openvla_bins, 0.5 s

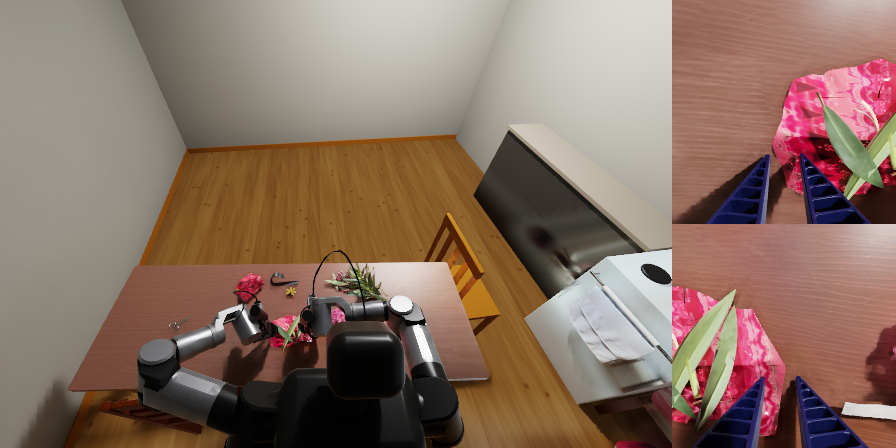R -102 446 1143, -21 42 88, 97 -3 25, 29. L -281 470 1118, 7 48 88, 97 -23 5, 28. Camera 1168, 2 -67 -74

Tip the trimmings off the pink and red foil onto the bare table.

128 127 128 128 129 128 0 129 128 128 128 128 127 0
